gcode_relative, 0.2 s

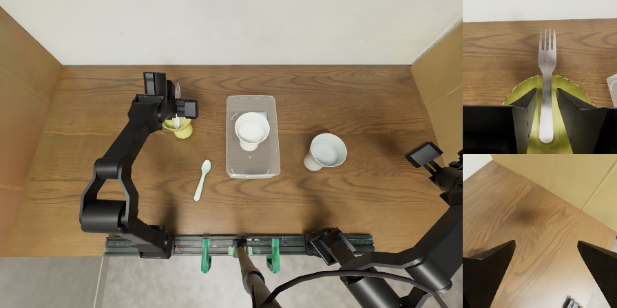R 189 -518 245, 35 -50 -79, -82 -58 1, 84. L 462 225 137, 60 -4 -80, -5 -100 1, 25. Camera 62 31 788, 32 -1 -95, 0 -100 0

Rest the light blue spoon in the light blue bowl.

T1 G91 G1 X0.0 Y0.0 Z0.0 A0.0 B0.0 C0.0 S85.6
T2 G91 G1 X-10.4 Y-0.3 Z21.3 A0.0 B0.1 C0.0 S26.1
